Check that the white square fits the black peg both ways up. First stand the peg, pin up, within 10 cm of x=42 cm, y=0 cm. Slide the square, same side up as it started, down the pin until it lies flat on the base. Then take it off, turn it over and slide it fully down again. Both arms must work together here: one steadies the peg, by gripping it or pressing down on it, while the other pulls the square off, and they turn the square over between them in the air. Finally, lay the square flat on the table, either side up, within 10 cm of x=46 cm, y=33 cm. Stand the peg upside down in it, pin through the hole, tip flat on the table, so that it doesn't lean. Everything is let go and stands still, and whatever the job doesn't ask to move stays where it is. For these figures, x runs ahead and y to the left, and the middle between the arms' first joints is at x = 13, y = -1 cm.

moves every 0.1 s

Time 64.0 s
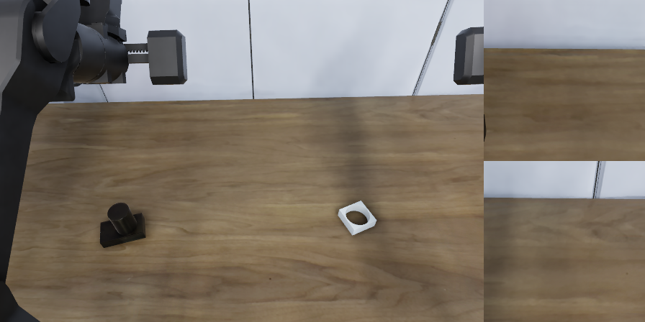C548 R582573352504563577600499495087 L455570358503561579600500496085

R493507498498498500500 L496507498497504505500
R486513497496497500500 L492514495495508511500
R473528492492493501494 L483528489489517522495
R463538487490490501494 L478538485485523529495
R457545482488488500500 L475543479483530531495
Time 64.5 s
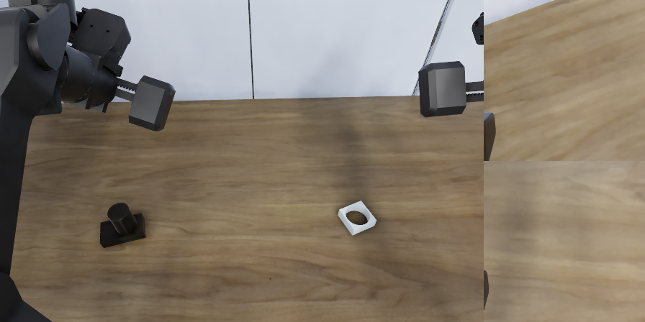C548 R569586348495572569600501507080 L448582353501574567591528468078

R457546478488488499500 L476544476482533530500
R460547473488488498494 L478541472482536526500
R463547470488488497494 L481540470482537523500
R467546467488488496500 L483537468484538519495
R471545464488489496500 L487535467485540515495
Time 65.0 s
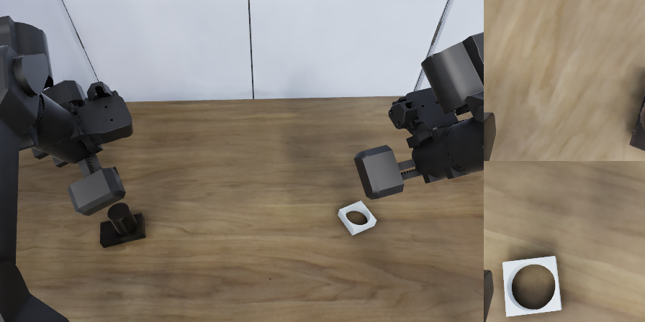C548 R550609333486586550596500528075 L438602339503591541536537415073

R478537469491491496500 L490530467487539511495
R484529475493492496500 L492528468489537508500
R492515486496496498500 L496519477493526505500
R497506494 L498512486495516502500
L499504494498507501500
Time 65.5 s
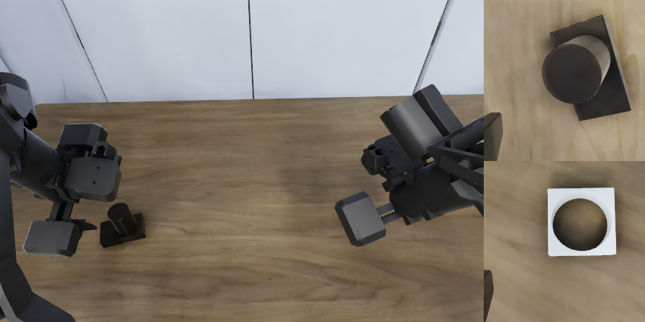C548 R545619324485590541593499536075 L435611328510596525490526404071

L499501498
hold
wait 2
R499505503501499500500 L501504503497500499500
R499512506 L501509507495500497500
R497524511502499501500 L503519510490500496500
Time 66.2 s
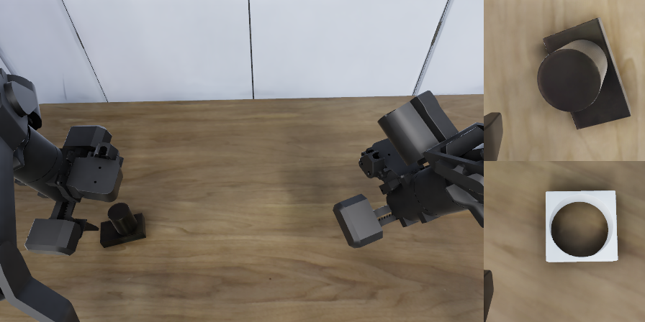C548 R545621325485590542593499536075 L435613329512597521488522403071

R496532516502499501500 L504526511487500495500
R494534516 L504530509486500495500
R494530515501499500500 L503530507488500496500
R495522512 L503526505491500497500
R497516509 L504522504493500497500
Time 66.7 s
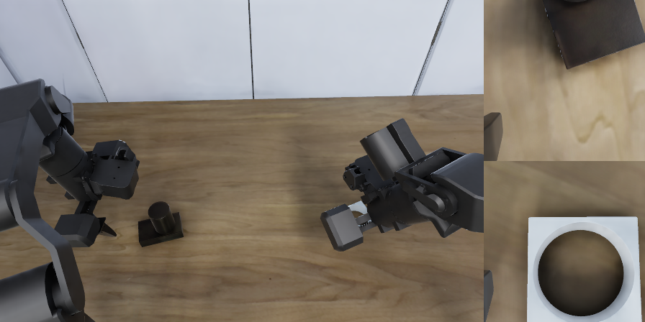C548 R542637333484589544593499537075 L437628333519598500489502401071

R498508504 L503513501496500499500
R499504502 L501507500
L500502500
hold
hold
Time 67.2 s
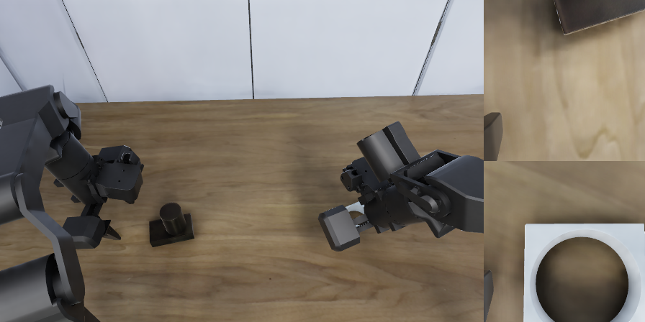C548 R542638333484589544593499537075 L438631333520598497490499401071

hold
L506500500
L512499500
L524499499
L533498498501500499500
L537499499
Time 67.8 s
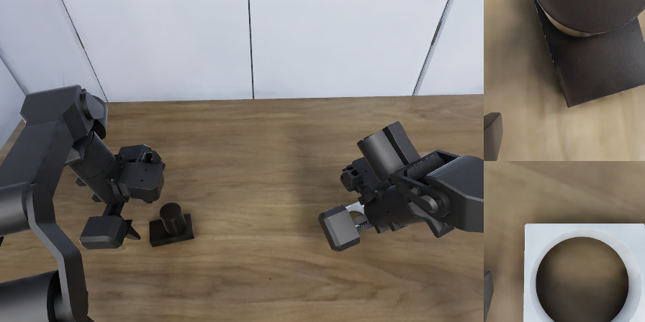C548 R542638333484589543593499537075 L448631333520598498489500401071

L535500499
L528501499
L522502499
L514501500
L510501500
